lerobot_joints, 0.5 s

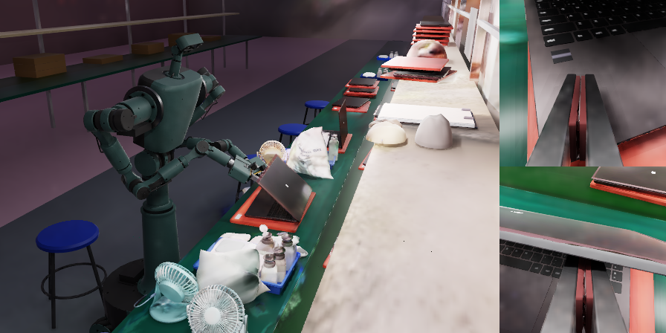R joints 114 -117 36 89 -45 -67 -145, 417 -19 146, 82 24 -52, 29 -96 2, 0. L joints -62 -112 126 -130 33 37 6, 364 232 40, 83 -22 -51, -24 -97 3, 0. Camera 965 -1677 853, -32 88 -34, 94 34 0
{"right_j1.pos": 113.7, "right_j2.pos": -117.4, "right_j3.pos": 36.0, "right_j4.pos": 89.5, "right_j5.pos": -45.2, "right_j6.pos": -66.9, "right_j7.pos": -145.2, "right_grip.pos": 0, "left_j1.pos": -61.8, "left_j2.pos": -111.7, "left_j3.pos": 126.4, "left_j4.pos": -130.3, "left_j5.pos": 32.6, "left_j6.pos": 36.9, "left_j7.pos": 5.7, "left_grip.pos": 0}

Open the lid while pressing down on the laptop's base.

{"right_j1.pos": 131.1, "right_j2.pos": -119.9, "right_j3.pos": 42.5, "right_j4.pos": 82.3, "right_j5.pos": -35.5, "right_j6.pos": -68.5, "right_j7.pos": -146.4, "right_grip.pos": 0, "left_j1.pos": -62.3, "left_j2.pos": -113.0, "left_j3.pos": 127.3, "left_j4.pos": -130.8, "left_j5.pos": 34.3, "left_j6.pos": 41.2, "left_j7.pos": 6.1, "left_grip.pos": 0}
